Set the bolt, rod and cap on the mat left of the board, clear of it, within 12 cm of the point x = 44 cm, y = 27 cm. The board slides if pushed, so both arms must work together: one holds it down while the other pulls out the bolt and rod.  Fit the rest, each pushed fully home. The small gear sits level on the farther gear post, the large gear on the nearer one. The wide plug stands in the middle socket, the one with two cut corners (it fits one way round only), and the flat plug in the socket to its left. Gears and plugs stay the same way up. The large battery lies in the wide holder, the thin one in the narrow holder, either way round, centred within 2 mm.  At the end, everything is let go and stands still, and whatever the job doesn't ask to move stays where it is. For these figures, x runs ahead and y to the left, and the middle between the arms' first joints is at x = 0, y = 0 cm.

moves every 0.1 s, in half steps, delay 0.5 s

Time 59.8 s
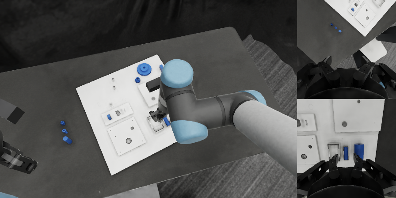C564 R517682319499600501589500545046 L426622271500600498591499458085

hold
hold
hold
R500516500
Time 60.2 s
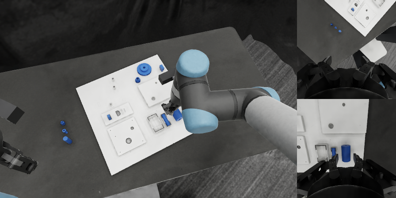C564 R526680325499600501588500547046 L426622271500600498591499458085

R500546500
R500556500
R501538498
R501512498
R501504496
R500504496
R499504497
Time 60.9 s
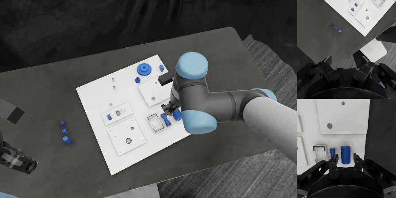C564 R526686326499600501588500547046 L426622271500600498591499458085

R499502497
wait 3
R500500500500500500460
R500498500500500500460
R500498500500500500460
R500496500500500500469
R500494500500500500470
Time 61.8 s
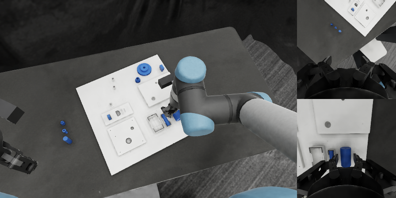C564 R526688325499600501588500547046 L426622271500600498591499458085

R500492500500500500470
R499480502
R500470504
R500472504
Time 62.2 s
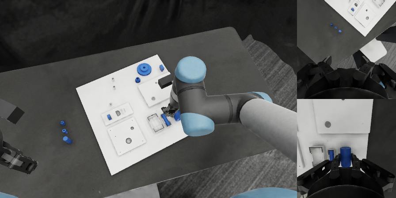C564 R526688325499600501588500547030 L426622271500600498591499458085

R500486504
R499494504
R500496504
R500496504
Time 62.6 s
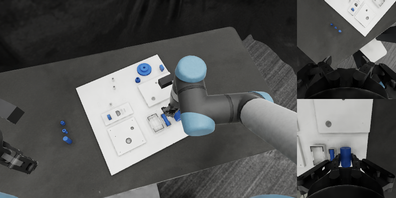C564 R526685325499600500588500547030 L426622271500600498591499458085

R500496504
hold
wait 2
R474494488
R418482463
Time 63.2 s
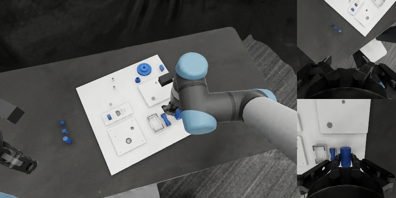C564 R526683325499600500588500547030 L426622271500600498591499458085

R372472436500502500490
R383474436
R439486463
R484496490
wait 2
